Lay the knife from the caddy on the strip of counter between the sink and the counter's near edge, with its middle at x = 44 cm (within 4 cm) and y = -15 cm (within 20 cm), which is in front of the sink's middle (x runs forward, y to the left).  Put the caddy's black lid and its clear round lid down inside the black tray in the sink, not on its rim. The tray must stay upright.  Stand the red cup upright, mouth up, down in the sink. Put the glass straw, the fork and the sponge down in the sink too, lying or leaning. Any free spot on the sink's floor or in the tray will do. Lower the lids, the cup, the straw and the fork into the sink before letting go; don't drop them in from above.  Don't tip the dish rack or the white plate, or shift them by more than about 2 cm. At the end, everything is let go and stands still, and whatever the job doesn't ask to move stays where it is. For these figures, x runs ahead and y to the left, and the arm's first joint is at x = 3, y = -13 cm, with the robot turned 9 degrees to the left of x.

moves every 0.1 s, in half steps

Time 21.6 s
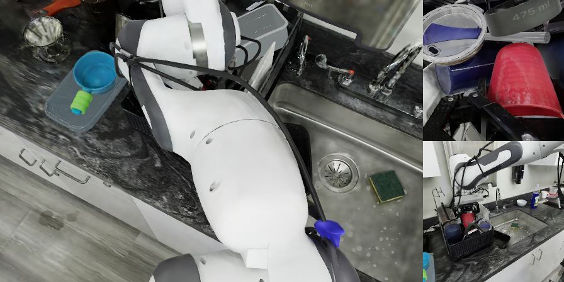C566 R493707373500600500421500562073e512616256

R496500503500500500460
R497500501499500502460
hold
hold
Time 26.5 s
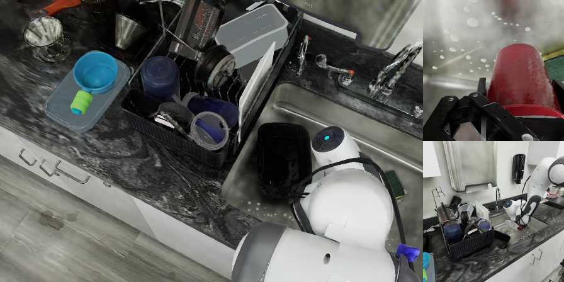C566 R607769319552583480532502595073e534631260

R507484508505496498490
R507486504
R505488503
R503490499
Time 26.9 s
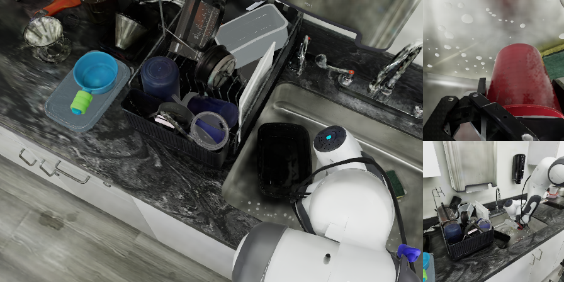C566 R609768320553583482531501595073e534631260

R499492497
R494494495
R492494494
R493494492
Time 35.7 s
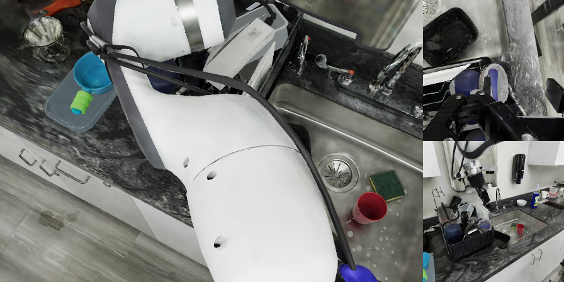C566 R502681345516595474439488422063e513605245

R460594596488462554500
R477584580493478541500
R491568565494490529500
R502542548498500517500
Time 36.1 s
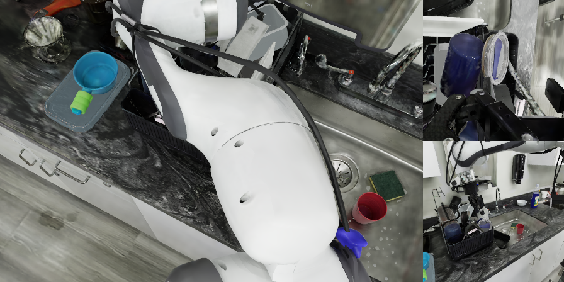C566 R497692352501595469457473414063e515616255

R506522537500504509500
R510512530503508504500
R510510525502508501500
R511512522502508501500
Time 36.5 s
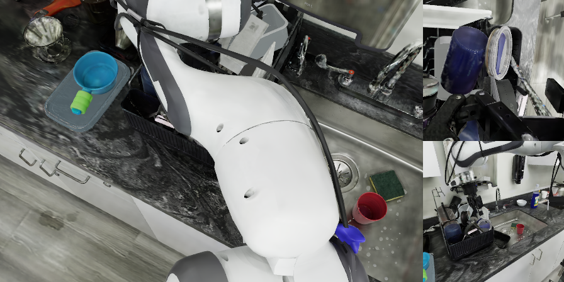C566 R496692354498595470459472413063e516618257

R514514521500508500500
R512516520500508500500
R511514517501508498500
R507508513501506498500
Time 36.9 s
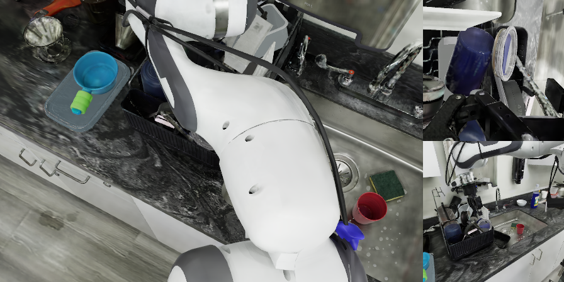C566 R497694356496595469457471414063e516621259

R504502506
R499496502
R498494499
R499496497
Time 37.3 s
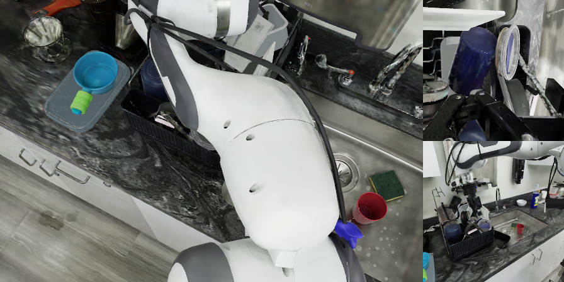C566 R497694357496595470456471415063e516622259

R502498496
R505498496
R505498496
R505498496
R505498496
R505498496
R503502495
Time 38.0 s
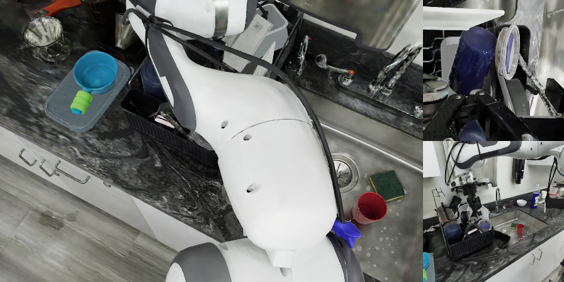C566 R497694357497595470455472415063e516622259

R503506495
R503520490
R502532487
R501546485
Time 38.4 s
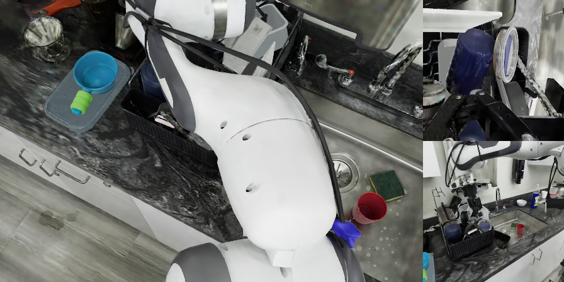C566 R497696355497595468456471415063e516621259

R500556487
R500556487
R500550487
R501540489
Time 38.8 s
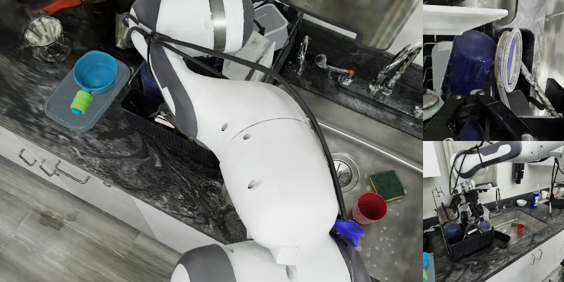C566 R497703353498595468456470415063e517621259

R500530491
R500520496506500501500
R499514497506500501500
R497508501506500501500
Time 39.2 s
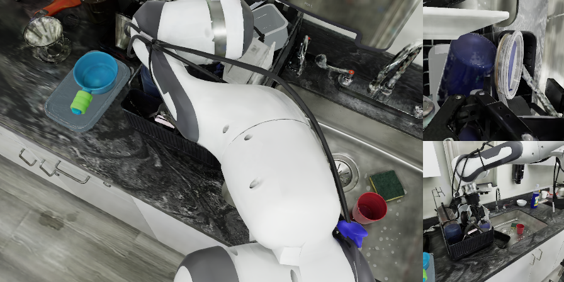C566 R498706352498595468456470415063e518619258

R496506503
R498506504506500501460
R497506505506500501460
R499504502504500500460
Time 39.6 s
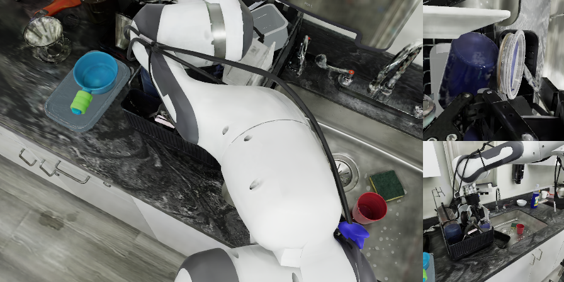C566 R497707352498595469456472415045e518619257

R497502501502500501460
R498500499502500501461
R497500501500500500470
R497500501500500500480
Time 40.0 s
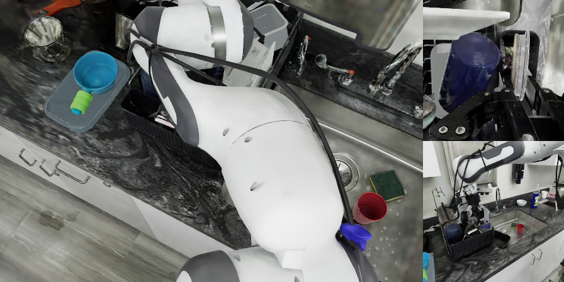C566 R498707352498595470456472415018e518618256

R497500501500500500482
R497500501500500500483
R499500502500500500483
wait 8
R499498502
R500496500
R503478499
R504460497
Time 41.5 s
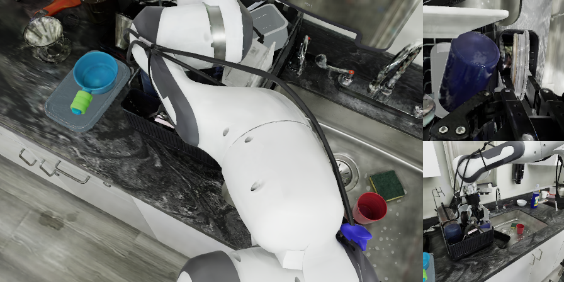C566 R497706352498596471456473414017e519617256

R513424488502508501490
R519394476502514501490
R539380450504534505490
R556378425507550508490
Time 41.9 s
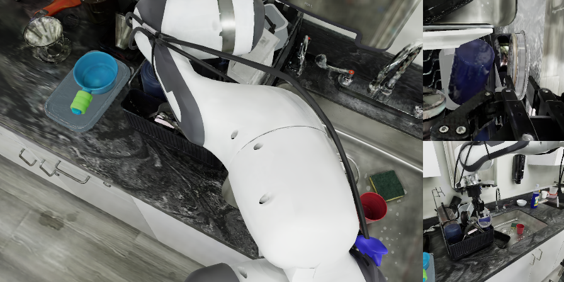C566 R500694352495597475448476418016e520612251

R585424404509568513490
R610472394512578515490
R622540401511580517490
R629590411509580518490
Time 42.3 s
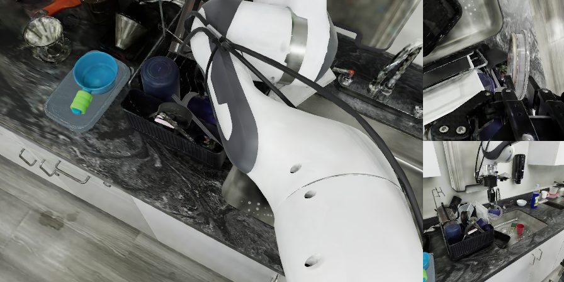C566 R517689342479597485424474441016e525599235

R620626433506576519490
R609642454505572521490
R593648480504568522490
R584650502503566521490
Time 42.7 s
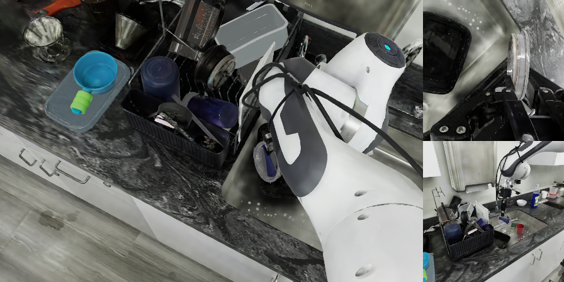C566 R536710335466594497410467471016e532598231

R576654527499564524490
R571658545498562526490
R564662564495562527490
R560662580493560528490
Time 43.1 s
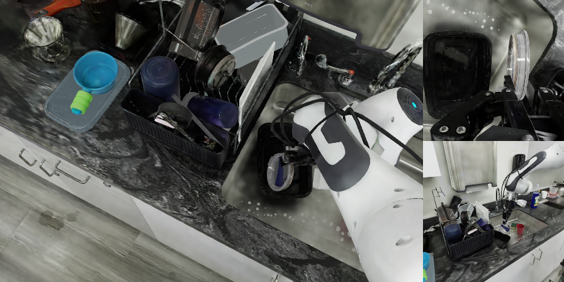C566 R546734337457590507410457500016e543609237

R550646586494554526490
R544632590493548523490
R531594576495536518490
R523564565498524513490
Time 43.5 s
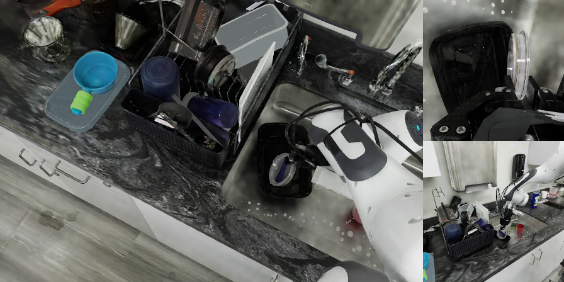C566 R552753345451586514417449521016e552624246

R513532549499514506490
R508512538500508504490
R504502527
R502498519
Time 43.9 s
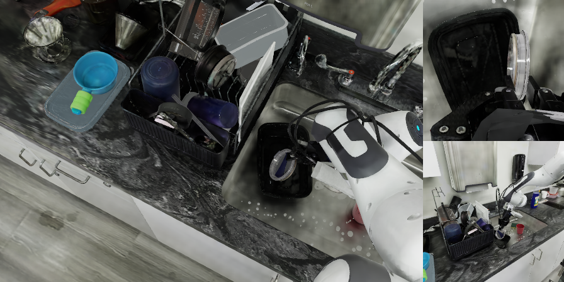C566 R554756349450585516419448525016e553629248

R502500514
R499502511
R498504508
R498504504
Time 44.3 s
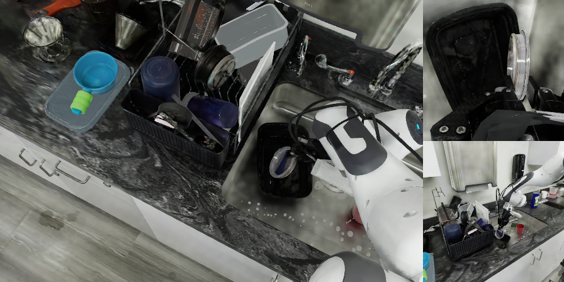C566 R554756350450585516419447526016e553630249

hold
hold
hold
hold
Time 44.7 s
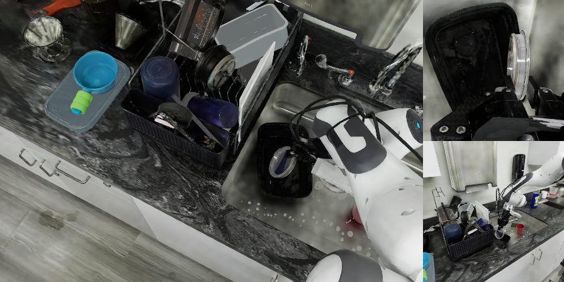C566 R554756351449585516419447526016e552630249

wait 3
R498502499
R498504499
R498518499
R498530499
R500548500
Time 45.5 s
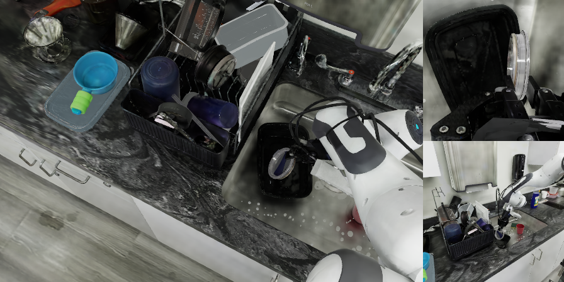C566 R553758350448584515420446526016e553632250

R504560502
R506564505
R508566511
R509560513505500494490
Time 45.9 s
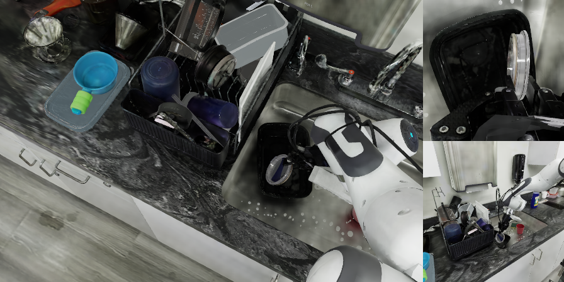C566 R553766349447584514421445526016e554637251

R508552515505500494490
R508540515504500493490
R509532513504500493490
R510522512504500493490
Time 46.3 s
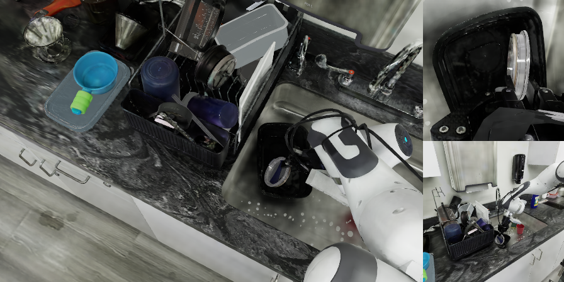C566 R552771349447583514421445526016e554641253

R510518512504500493490
R511512510504500493490
R511510510504500493490
R509510509504500493524
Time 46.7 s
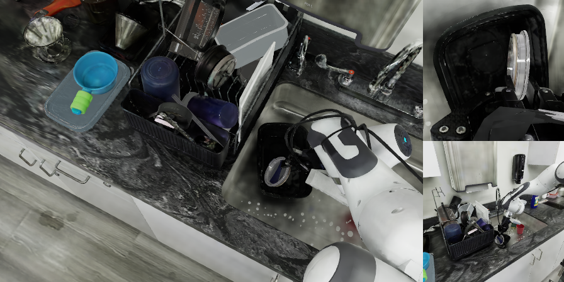C566 R553772350447584515421445526016e554642253

R510510507504500493524
R506508505503500495524
R504508502502500496515
R503504499501498498506
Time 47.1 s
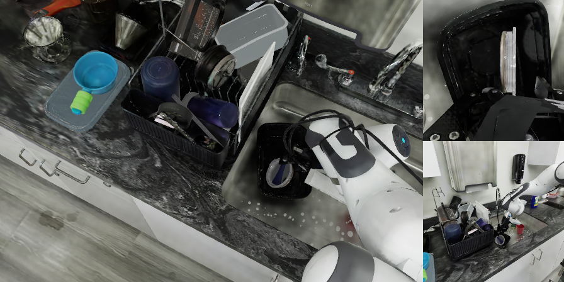C566 R553773351449584516420446526041e554642253

R502502496
hold
hold
hold
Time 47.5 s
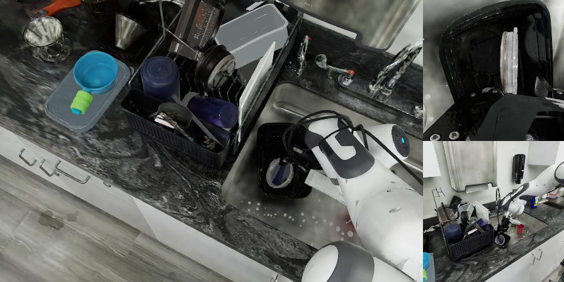C566 R554773350449585516419447525041e554642253

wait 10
R498496499
R501492498
R509478496500502500500
R517464493
R521432486498512504500
